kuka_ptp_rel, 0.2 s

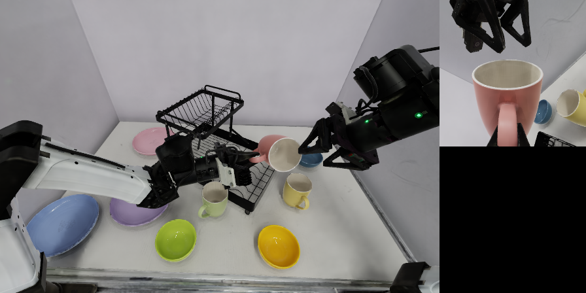R joints 38 71 87 -73 -6 48, 216 -207 304, 35 40 -84, 5 89 45, 73. L joints -57 107 58 55 19 59, 244 -80 267, 23 -97 10, -44 -19 -88, 13. Camera -90 4 591, 76 0 -66, 2 -100 1

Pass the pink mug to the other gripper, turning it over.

R: PTP_REL {A1 -4.81, A2 1.91, A3 0.15, A4 0.28, A5 -10.30, A6 -4.39}
R: GRIP(91.2)
L: PTP_REL {A1 2.31, A2 0.36, A3 -0.55, A4 1.66, A5 5.99, A6 6.40}
L: GRIP(0.0)
